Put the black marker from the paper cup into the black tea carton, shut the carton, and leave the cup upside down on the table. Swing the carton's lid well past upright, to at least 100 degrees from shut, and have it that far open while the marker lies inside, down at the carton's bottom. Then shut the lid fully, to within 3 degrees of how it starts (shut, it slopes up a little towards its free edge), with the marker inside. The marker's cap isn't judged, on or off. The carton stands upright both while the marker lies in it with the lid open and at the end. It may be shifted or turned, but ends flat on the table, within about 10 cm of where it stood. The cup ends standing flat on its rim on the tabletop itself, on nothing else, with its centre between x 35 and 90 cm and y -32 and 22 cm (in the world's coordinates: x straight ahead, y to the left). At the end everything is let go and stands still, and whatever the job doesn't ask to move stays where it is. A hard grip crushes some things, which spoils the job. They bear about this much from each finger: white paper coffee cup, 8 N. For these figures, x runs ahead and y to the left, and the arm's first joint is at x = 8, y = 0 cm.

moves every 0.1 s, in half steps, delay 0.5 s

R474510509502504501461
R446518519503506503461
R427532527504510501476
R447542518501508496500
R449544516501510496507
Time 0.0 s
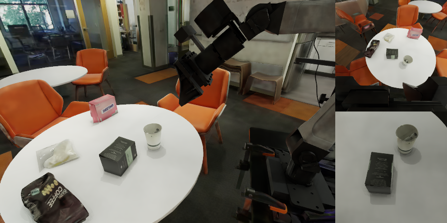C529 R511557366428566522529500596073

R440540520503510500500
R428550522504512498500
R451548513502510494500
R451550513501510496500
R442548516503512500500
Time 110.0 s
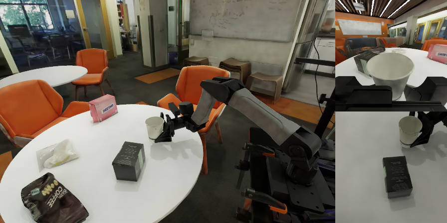C529 R479634420406505466465498594069

R498504499
R498504499
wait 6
R506468508503500500500
R512436513506500500500
R518408516508496499500
R520382528517496502500
R523378531523494504500
R526388528524492505500
R535414512518490500500
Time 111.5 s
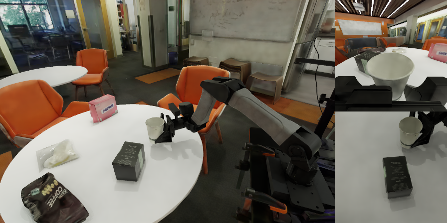C529 R480634419407507465465502594069

R541430498514488496500
R525442508476498485500
R503444524445508478500
R494452529411520465500
R499480513379524451500
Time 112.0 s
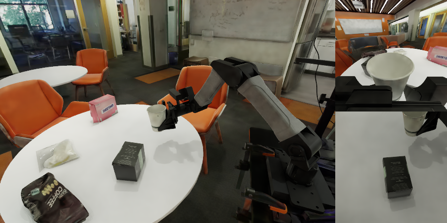C529 R485617421408513462463505593069

R510514498355528438500
R513530491345528432500
R512520492343528430500
R507506498346530433500
R505496504348530434500
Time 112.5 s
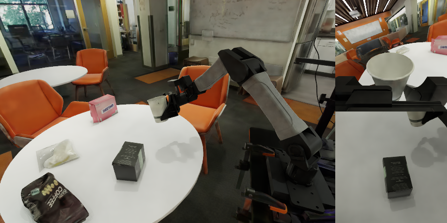C529 R487606422410516460468537587069

R503496505345530435500
R503498508345530435500
R505502507342530432500
R511510502375526442500
R511514502413520454500
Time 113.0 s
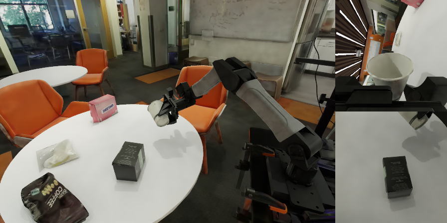C529 R488607421409517462509597524069

R510514506442520460500
R509516511459520459500
R507514514466522457500
R506504518474522459500
R504494520479522460500
